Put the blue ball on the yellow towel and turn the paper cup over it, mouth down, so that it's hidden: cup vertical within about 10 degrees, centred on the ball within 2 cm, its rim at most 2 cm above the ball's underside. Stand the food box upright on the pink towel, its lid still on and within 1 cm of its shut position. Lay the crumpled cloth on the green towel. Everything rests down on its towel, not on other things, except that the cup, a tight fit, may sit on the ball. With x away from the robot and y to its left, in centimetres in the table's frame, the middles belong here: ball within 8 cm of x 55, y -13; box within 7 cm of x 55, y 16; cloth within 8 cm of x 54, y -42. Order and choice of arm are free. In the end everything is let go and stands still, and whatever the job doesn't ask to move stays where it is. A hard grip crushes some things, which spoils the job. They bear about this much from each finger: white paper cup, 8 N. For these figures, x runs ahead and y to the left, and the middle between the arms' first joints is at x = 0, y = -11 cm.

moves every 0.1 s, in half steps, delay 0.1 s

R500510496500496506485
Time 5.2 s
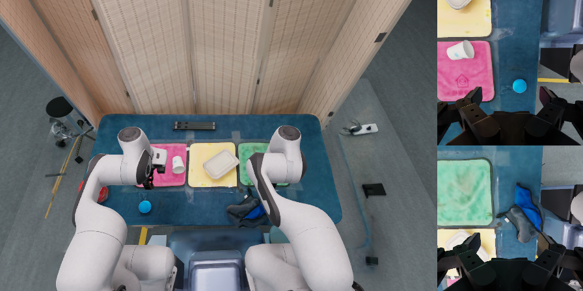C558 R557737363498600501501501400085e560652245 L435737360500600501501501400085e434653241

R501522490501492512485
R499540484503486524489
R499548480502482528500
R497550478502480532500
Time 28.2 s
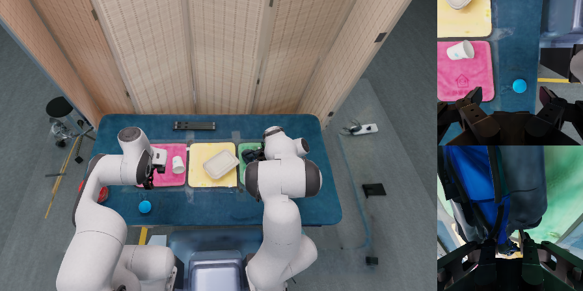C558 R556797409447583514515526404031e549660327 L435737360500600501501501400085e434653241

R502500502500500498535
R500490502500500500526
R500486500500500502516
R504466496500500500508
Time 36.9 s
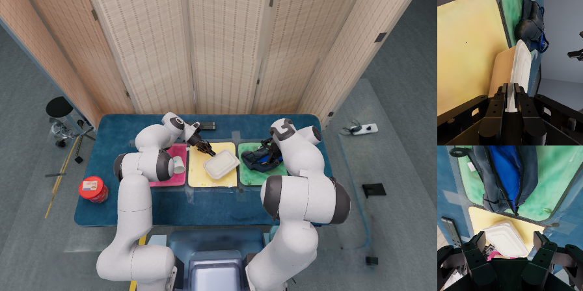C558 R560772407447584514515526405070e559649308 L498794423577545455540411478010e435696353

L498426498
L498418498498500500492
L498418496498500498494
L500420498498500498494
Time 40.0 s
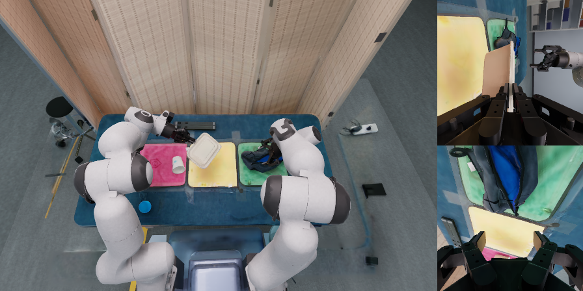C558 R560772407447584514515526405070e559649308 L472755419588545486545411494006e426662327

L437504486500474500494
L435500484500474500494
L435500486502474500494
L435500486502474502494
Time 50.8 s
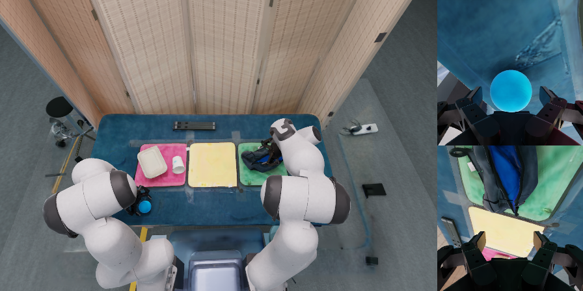C558 R560772407447584514515526405070e559649308 L410806350537591480546501589085e422650306

L504516500
L502512502
L502506502502500500464
L500502502502500500464
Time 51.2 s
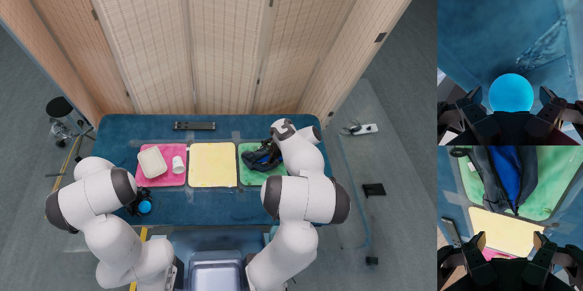C558 R560772407447584514515526405070e559649308 L411808350537591480546501589083e421651309

L502502500502500500468
L502502500500500500476
L502502500500500500485
L500500500500500500494
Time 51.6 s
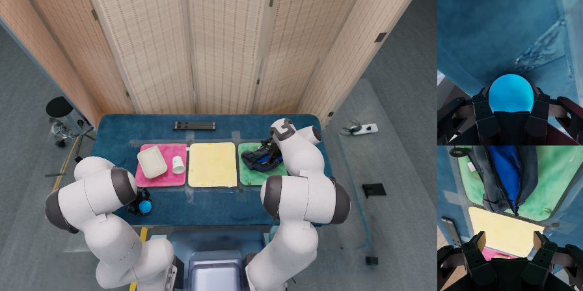C558 R560772407447584514515526405070e559649308 L411809350537591480547500589052e421652309

hold
hold
L500482500
L500464500
L500432498
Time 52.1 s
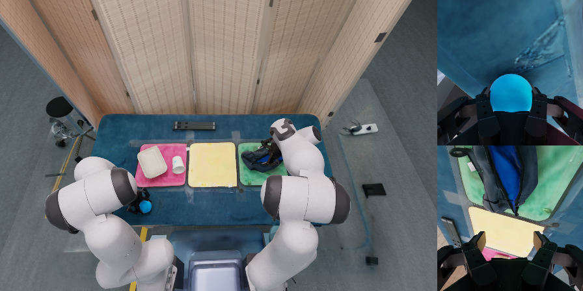C558 R560772407447584514515526405070e559649308 L411807350537591480546500589049e422651307

L498418494
L498428494
L500446494
L500478496
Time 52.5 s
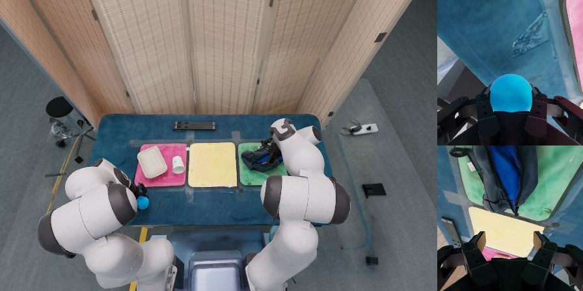C558 R560772407447584514515526405070e559649308 L411793350537591481546500589049e425646294

L498492496
L498500496
L496500496
L496500498
L496500498
hold
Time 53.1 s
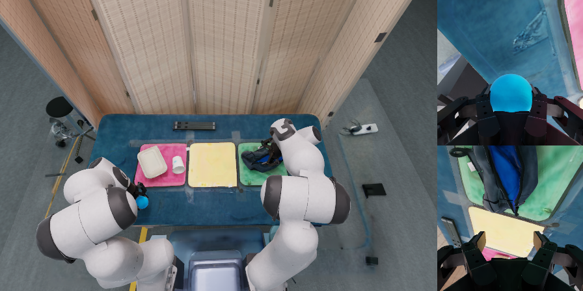C558 R560772407447584514515526405070e559649308 L411791350537591480546500589049e426646291

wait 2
L521498513500506500500
L540498528500510498500
L560498544498512498500
L561500548498512498500
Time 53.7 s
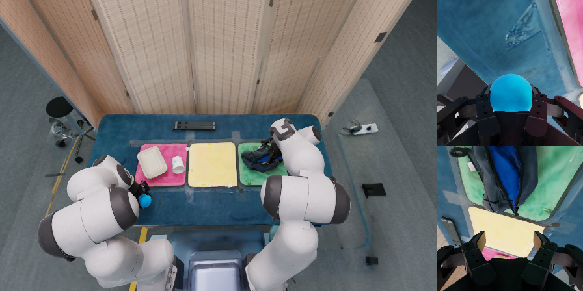C558 R560772407447584514515526405070e559649308 L416791353536591478551500586049e427646293

L554500541498512498500
L556498541498510498500
L556498541498510498500
L561498546500512498500
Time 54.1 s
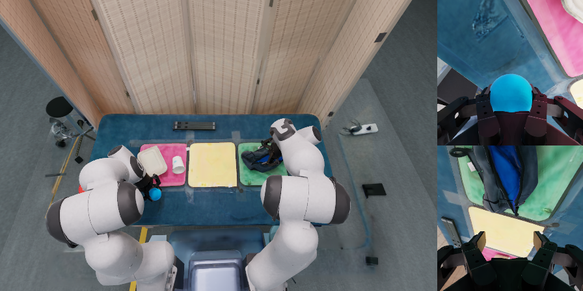C558 R560772407447584514515526405070e559649308 L427791361535590474558501581049e429647298

L540498528500508498500
L539498526498508498500
L542498533498510498500
L563498548498514500500
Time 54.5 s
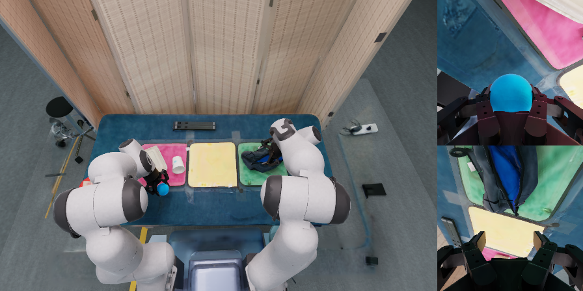C558 R560772407447584514515526405070e559649308 L436790368534590471564500577049e430648303

L542500531498508500500
L535500526498506498500
L538498532500510498500
L563498548498514498500
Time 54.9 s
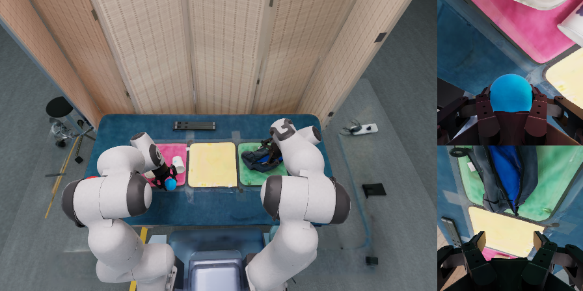C558 R560772407447584514515526405070e559649308 L445790374532589468570501572049e432650309

L546500531498508500500
L533500526498506500500
L536496530500510498500
L565496546498514498500
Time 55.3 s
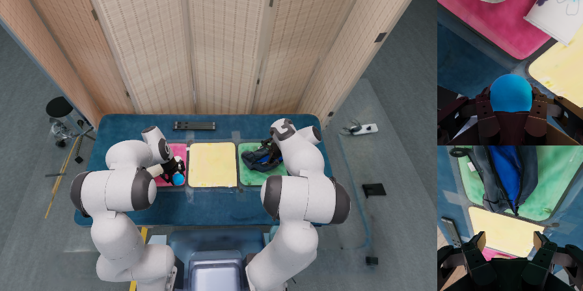C558 R560772407447584514515526405070e559649308 L454790381530589465574501567049e434653314

L546500531498508500500
L535502526498508500500
L538496530498512498500
L563496546498514498500
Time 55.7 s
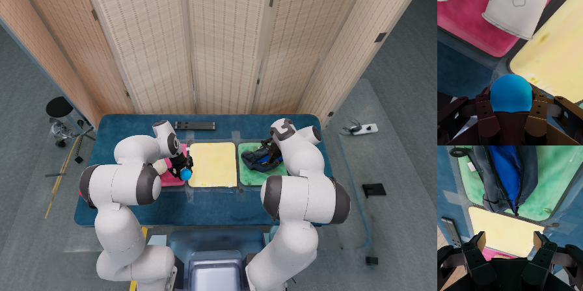C558 R560772407447584514515526405070e559649308 L463790388528588463579501561049e436656320

L544500533498508500500
L535500526498508500500
L538496530498510498500
L563496548498514498500
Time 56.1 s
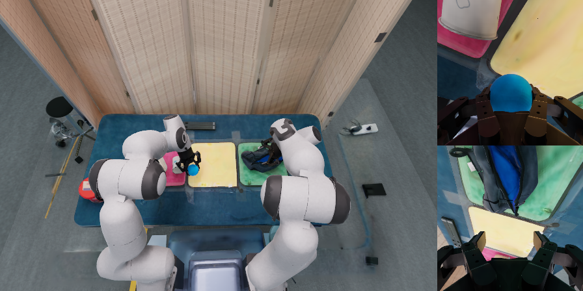C558 R560772407447584514515526405070e559649308 L472790394526588460584500555049e438660326

L544502531498508500500
L535500526498508500500
L540496532500510498500
L563496546498514500500
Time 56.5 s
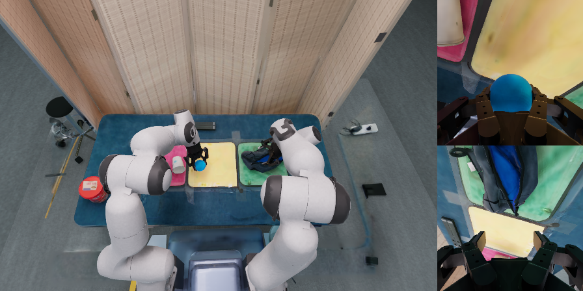C558 R560772407447584514515526405070e559649308 L481790401524587457587500548049e441666332

L568510544498514500500
L558520541498512500500
L532514530498506498500
L523526519498506500500
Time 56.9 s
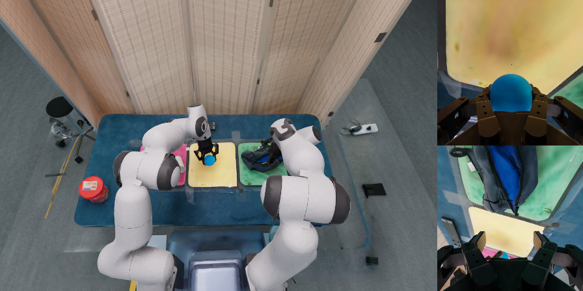C558 R560772407447584514515526405070e559649308 L493792409520587455591500540049e446675340

L517534513
L519536511500504500500
L516532507
L504522504
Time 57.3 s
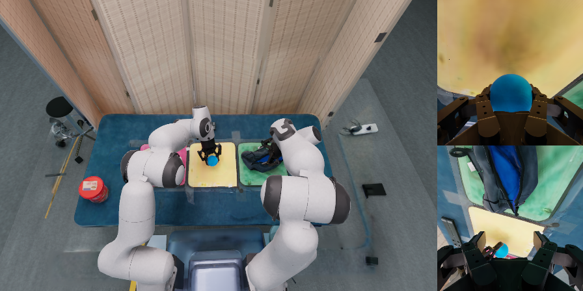C558 R560772407447584514515526405070e559649308 L497799412519586453593501538049e448682344

L500522502
L502522502
L506518502
L506512502
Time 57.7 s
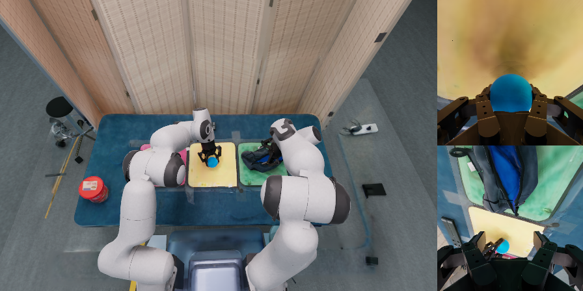C558 R560772407447584514515526405070e559649308 L496804412519586453593501538049e449684346

L504512500
L502514500
L502514502
L504508502
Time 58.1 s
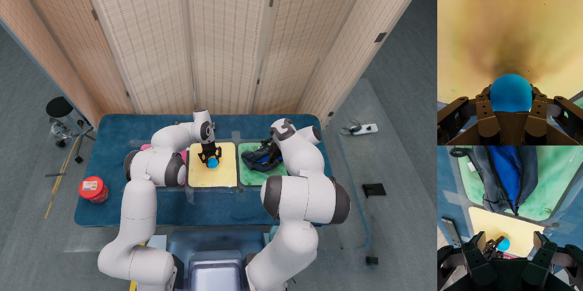C558 R560772407447584514515526405070e559649308 L496806412519586453593501538049e449685347

L504502502
L504498502
hold
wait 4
L500500500500500500536
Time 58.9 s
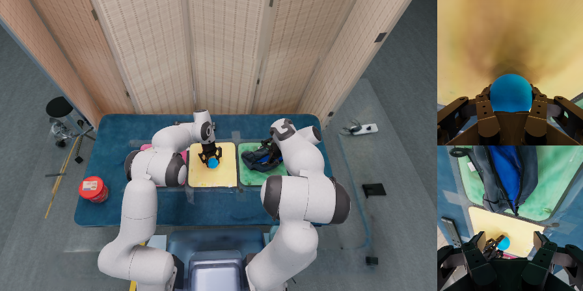C558 R560772407447584514515526405070e559649308 L497807412518587454593500538049e449686347

L500498500500500500536
L500496500500500500533
L500496500500500500525
L500482502500500500516
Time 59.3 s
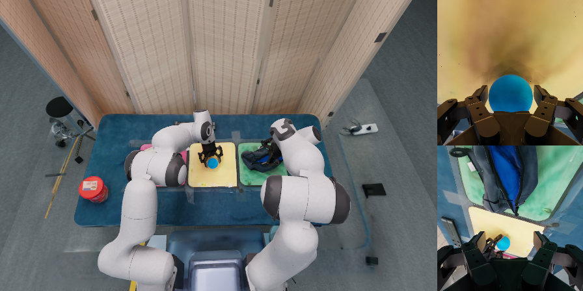C558 R560772407447584514515526405070e559649308 L497807412518587454593500538073e449686347

L498468504500500500508
L496446508
L493434510
L493432510
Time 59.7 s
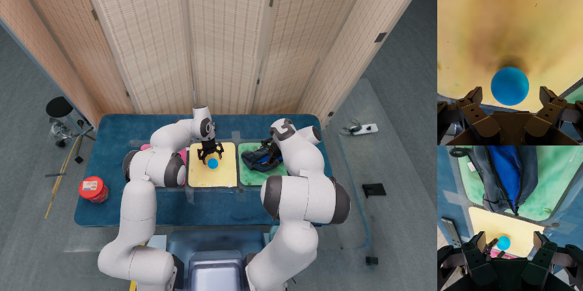C558 R560772407447584514515526405070e559649308 L496799414518587454593500537085e449683345

L495434510
L496450506
L498462504
L498482500
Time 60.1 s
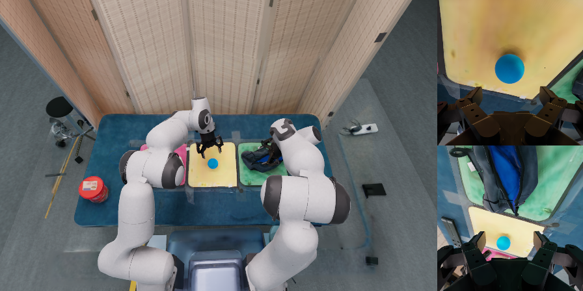C558 R560772407447584514515526405070e559649308 L496787416518587454593500537085e448679343

L498494500
hold
hold
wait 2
L478502495496502498473
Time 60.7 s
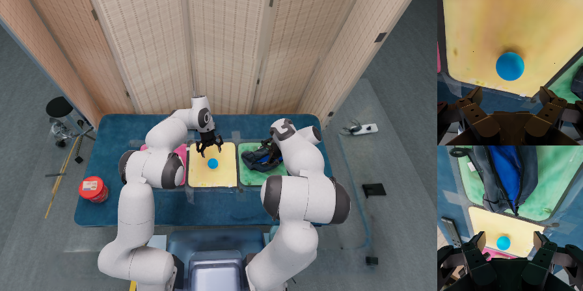C558 R560772407447584514515526405070e559649308 L495785416518587454593500537085e447678342

L456504493496502498473
L432506492494504498476
L426504490494506498485
L435502486494506500494
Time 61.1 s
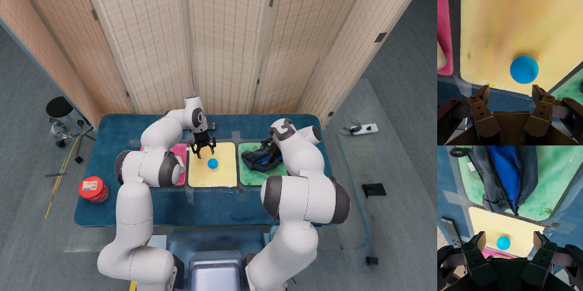C558 R560772407447584514515526405070e559649308 L486787415519585451593500536060e444678343

L434504490496506500500
L433506488496506498500
L427506488494506498500
L427504488494506498500
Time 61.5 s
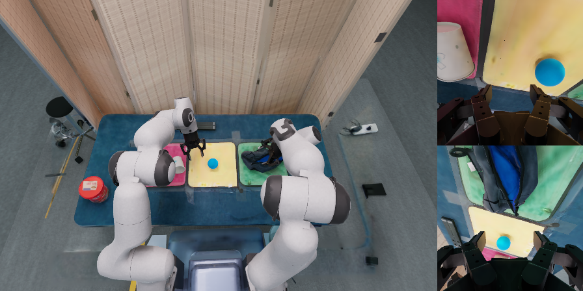C558 R560772407447584514515526405070e559649308 L472788413518583447595500532057e440678343

L430502490494506500500
L438504490496506500500
L458504494
L466504496498502500500
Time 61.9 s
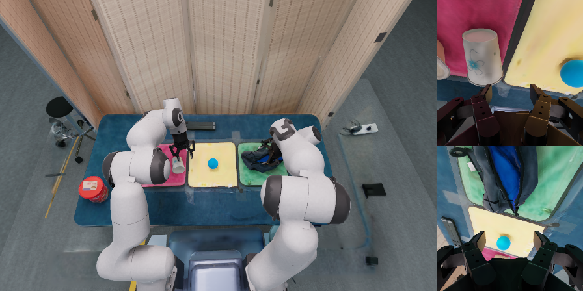C558 R560772407447584514515526405070e559649308 L458789411517580443596500529057e436678343

L470502494496504500500
L464504494
L470504498
L478502499
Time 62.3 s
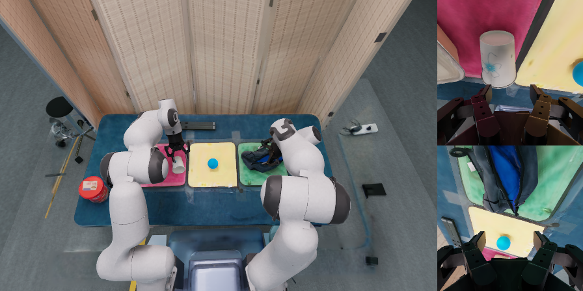C558 R560772407447584514515526405070e559649308 L452789409517579441596500528057e434678344

L484500497498504500500
L484500497
L482500499
L482502501
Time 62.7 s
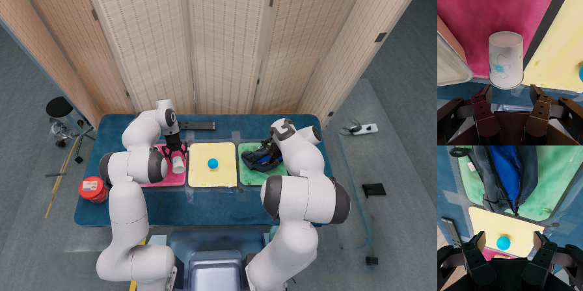C558 R560772407447584514515526405070e559649308 L449789409517578440596499526057e433678344

L484502497
L492502498
hold
hold
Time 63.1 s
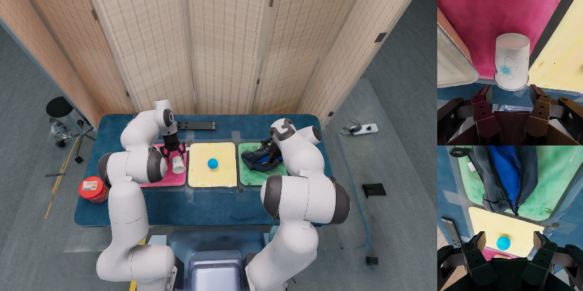C558 R560772407447584514515526405070e559649308 L447790409517578440596499526057e432678344

hold
L498502500
L500506500500502502500
L502512500
L502518502500504500500
L500516502
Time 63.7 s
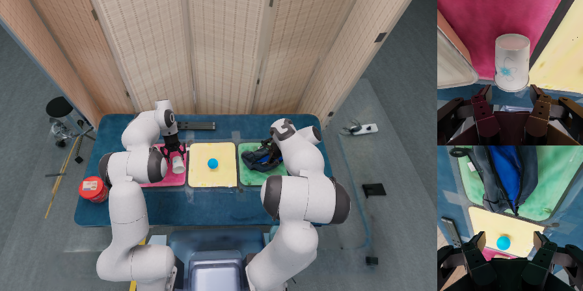C558 R560772407447584514515526405070e559649308 L447791408515578440597500525057e433679344

L500514502
L500512502500502502500
L502514502
L502514502
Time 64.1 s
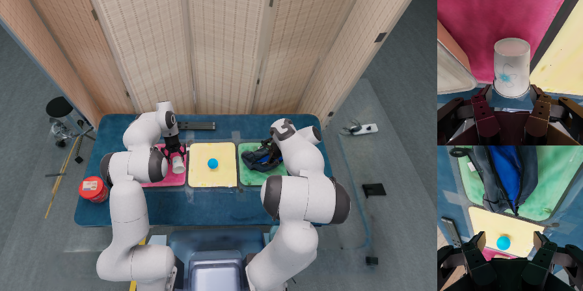C558 R560772407447584514515526405070e559649308 L447794409514578440597500523057e433680345

L500514502
L498512502
L500514502
L500512502
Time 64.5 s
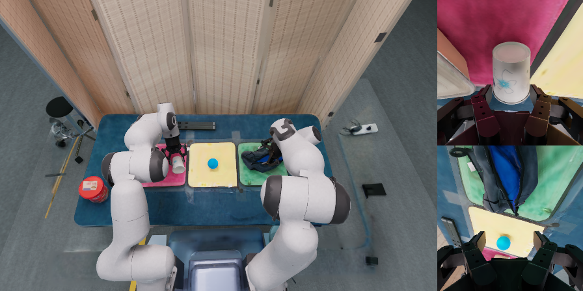C558 R560772407447584514515526405070e559649308 L447796409514578440597501523057e433682346

L500512502
L500510502
L500510502
L500508500
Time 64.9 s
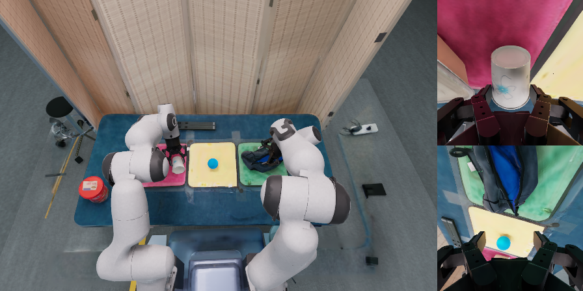C558 R560772407447584514515526405070e559649308 L447798409514578440597501523057e433683347

L500510500
L500512500
L500500500
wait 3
L500484500
L500468500
L500444498
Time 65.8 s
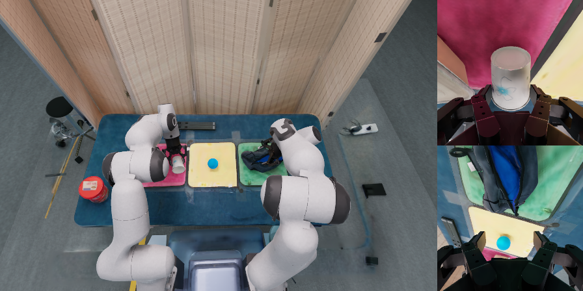C558 R560772407447584514515526405070e559649308 L447797409514579440597501523057e433682346

L500434498
L500444498
L500456498
L502482498
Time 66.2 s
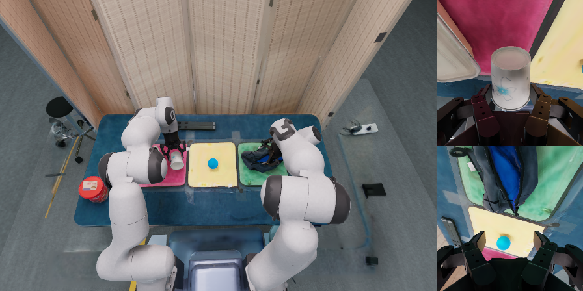C558 R560772407447584514515526405070e559649308 L447785409513579440597501523057e433677343

L502496498
hold
hold
hold
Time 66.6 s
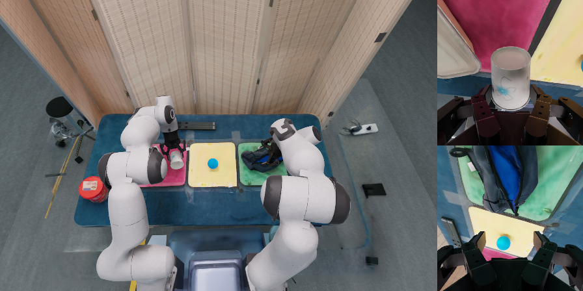C558 R560772407447584514515526405070e559649308 L447784409514579440597501523057e433676342

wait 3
L506500502506504496500
L512498503513510491500
L520494499519516487500
L522492495521518483500
L524496497523518481500
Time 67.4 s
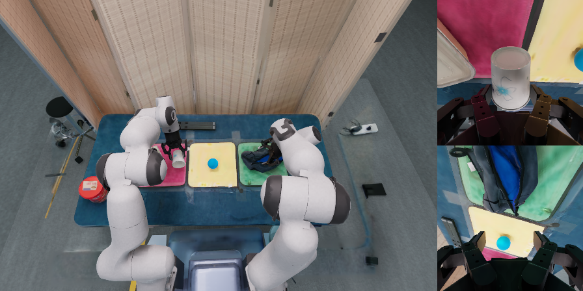C558 R560772407447584514515526405070e559649308 L450783410515583446599492514057e434672339

L524498497525518481500
L526498498527520482500
L528494498525520481500
L526494498525520481500
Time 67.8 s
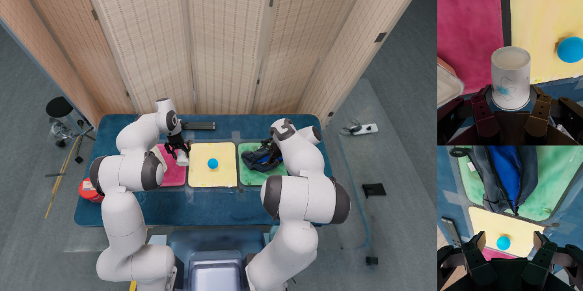C558 R560772407447584514515526405070e559649308 L456782410519589460597478497057e434665332

L524496499525520481500
L526496498525520481500
L526496496525520481500
L526496500525520481500
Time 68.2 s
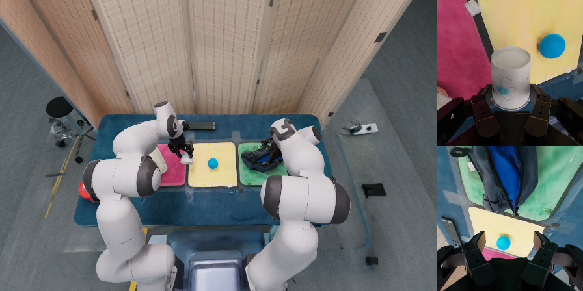C558 R560772407447584514515526405070e559649308 L461781411526592473592467478057e433660326

L526496498525520481500
L528494498525520481500
L526494498527520480500
L524494497525522479500
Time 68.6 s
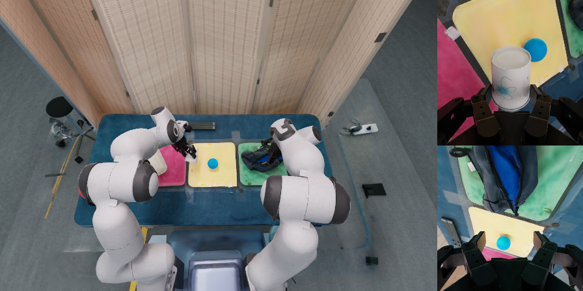C558 R560772407447584514515526405070e559649308 L467780412536592485582461458057e433657322

L526496498525520481500
L528498500525520481500
L528500500527520482500
L526504498525520481500
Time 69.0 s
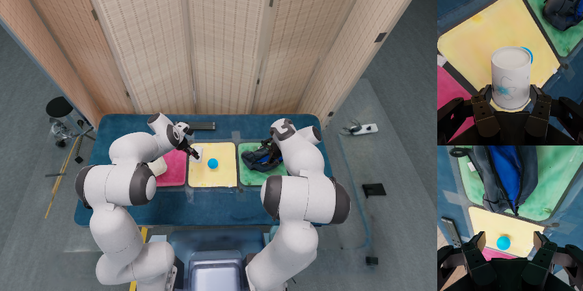C558 R560772407447584514515526405070e559649308 L473780412547588496569461439057e432656319

L526504500525520481500
L528506500525522479500
L526510502525520479500
L526510502525520479500
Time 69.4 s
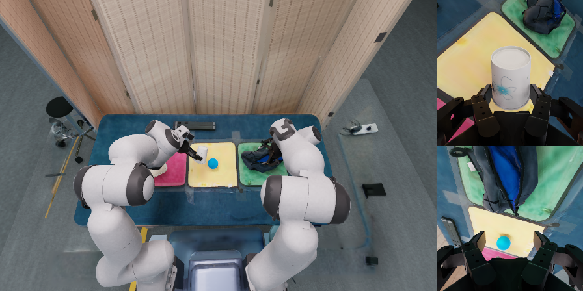C558 R560772407447584514515526405070e559649308 L478781412558581503553465423057e431656319

L528508500527520482500
L528506500527520482500
L526506502525520481500
L526506502525522479500
